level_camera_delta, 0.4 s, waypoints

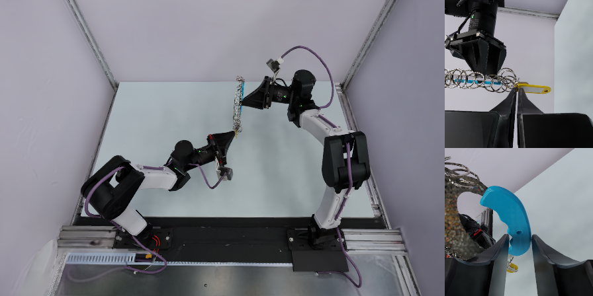R 71 674 603, -98 0 18, 15 58 80, 28. L 25 736 496, 93 -7 37, 11 99 -9, 2. Camera 952, -1 85 52, 100 1 0

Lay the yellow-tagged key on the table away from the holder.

R492498494500490499472 L506498492503518498498
